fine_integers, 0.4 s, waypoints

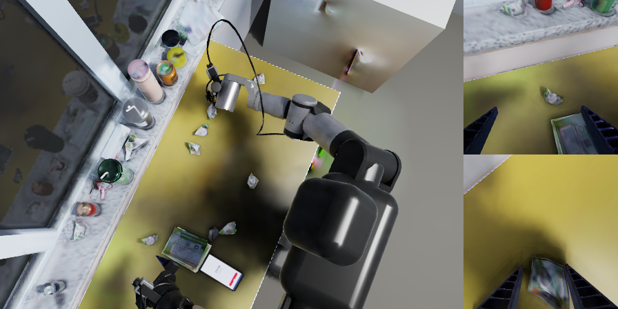R 514 -398 14, 34 -27 -90, -62 -79 0, 52. L 435 318 223, 77 -21 -61, -26 -97 1, 103. Camera 253 53 1429, 7 -16 -98, -91 -41 0
51383,-39795,1389,27676,-9585,6283,5209,43459,31795,22281,26880,-3460,13255,10339

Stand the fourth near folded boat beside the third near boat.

49461,-38096,7093,27690,-9563,6350,5302,43459,31795,22281,26880,-3460,13255,10340
